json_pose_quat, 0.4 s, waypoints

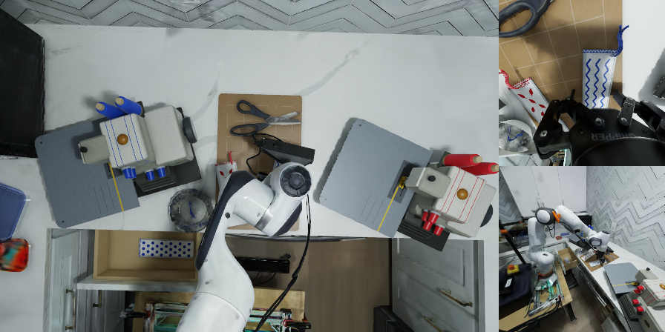R 529 -154 14, -2 2 -100, -17 -98 -2, 88. Camera 536 -60 1147, 3 0 -100, 7 -100 0
{"arm": {"position": [0.529, -0.154, 0.014], "rotation": [0.009, -0.996, 0.087, 0.010], "gripper": 0.088}}

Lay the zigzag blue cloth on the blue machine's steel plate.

{"arm": {"position": [0.531, -0.158, 0.010], "rotation": [0.000, -0.996, 0.086, -0.001]}}
